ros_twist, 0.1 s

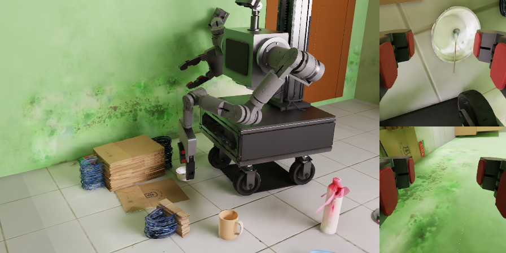R 182 -506 473, 92 -2 -38, 38 -2 92, 106. L 324 -74 74, -9 -33 -94, -10 -94 33, 106. Camera 933 1683 994, -32 -89 -34, -94 34 0

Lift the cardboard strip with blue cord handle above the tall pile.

right_twist: {linear: {x: 0.000, y: 0.000, z: 0.000}, angular: {x: 0.00, y: 0.00, z: 0.00}}
right_gripper: {position: 0.106}
left_twist: {linear: {x: 0.018, y: 0.005, z: 0.053}, angular: {x: 0.02, y: -0.02, z: -0.01}}
left_gripper: {position: 0.106}
